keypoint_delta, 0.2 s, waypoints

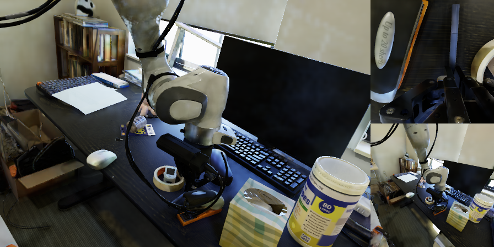R 83 461 545, 0 100 -1, -77 0 64, 8. Camera 483, 6 43 90, 99 -15 0

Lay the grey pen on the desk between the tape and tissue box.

R500502499495499505507499496
